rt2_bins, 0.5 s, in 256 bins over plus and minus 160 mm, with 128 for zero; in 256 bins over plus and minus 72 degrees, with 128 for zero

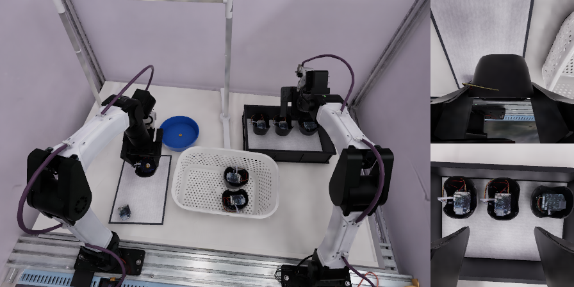R 526 -243 165, 71 8 -70, 12 -99 0, 78. L 281 243 136, 12 -1 -99, 9 -100 3, 68. Camera -128 1 874, 56 3 -83, 9 -100 3

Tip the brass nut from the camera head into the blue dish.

0 128 128 128 128 128 128 29 211 106 139 128 82 108 93
